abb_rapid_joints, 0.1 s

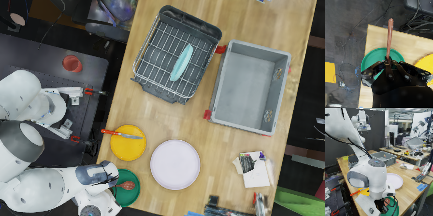R joints -31 26 -6 -140 11 165 -61, 355 -295 36, -3 2 -100, -21 98 2, 10. Camera 523 59 1207, -1 6 -100, 97 24 0
MoveAbsJ [-31.4,26.2,-6.2,-140.4,11.3,164.6,-61.4], vmax, fine, tool0;
g_MoveTo 9.8;

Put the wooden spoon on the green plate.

MoveAbsJ [-32.7,29.0,-5.0,-138.1,12.1,166.5,-62.4], vmax, fine, tool0;
g_MoveTo 0.2;
